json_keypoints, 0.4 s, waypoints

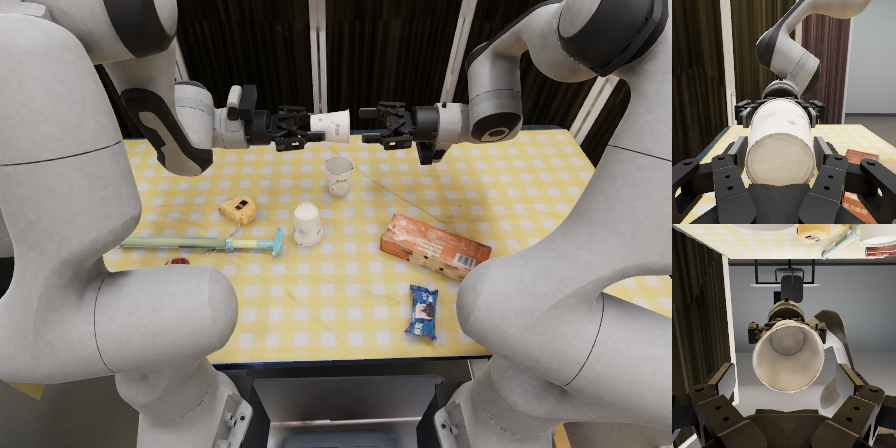R 538 -28 215, -6 100 0, -100 -6 1, 85. L 529 69 214, 6 -100 0, -100 -6 0, 56. Camera -196 -2 739, 65 3 -76, 4 -100 -1
{"right": {"points": [545.3, -148.2, 214.5, 590.8, -25.4, 214.3, 486.1, -31.5, 215.3]}, "left": {"points": [521.7, 188.9, 214.5, 491.2, 66.7, 214.6, 567.3, 71.5, 214.3]}}

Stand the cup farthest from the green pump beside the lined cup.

{"right": {"points": [539.2, -95.7, 214.6, 584.6, 27.1, 214.3, 479.8, 21.0, 215.2]}, "left": {"points": [521.6, 188.9, 214.5, 491.3, 66.7, 214.5, 567.3, 71.6, 214.3]}}
